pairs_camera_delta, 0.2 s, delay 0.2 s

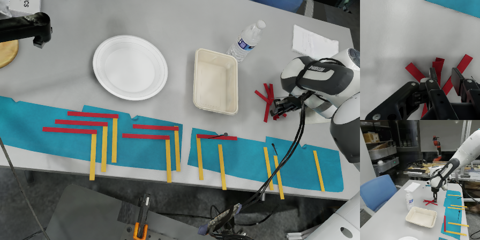R 330 -26 1086, -32 37 87, -92 8 -37, 27. Camera 865, 31 -36 -88

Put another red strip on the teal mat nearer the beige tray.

position x=+4 y=-1 z=+9 rotation rx=+0.3 ry=+0.2 rz=-0.1 grip=-1
